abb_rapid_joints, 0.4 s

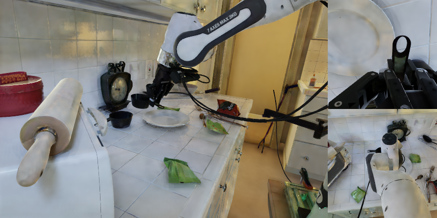R joints -7 3 -4 -121 -5 144 14, 623 -130 116, 31 -11 -94, 35 94 1, 23. Camera 323 639 360, 30 -90 -31, -94 -34 6
MoveAbsJ [-7.2,2.8,-3.9,-121.0,-4.7,143.6,13.9], vmax, fine, tool0;
g_MoveTo 23.3;

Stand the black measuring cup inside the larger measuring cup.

MoveAbsJ [-4.2,12.6,-2.4,-108.1,-6.4,138.5,20.2], vmax, fine, tool0;
g_MoveTo 4.8;
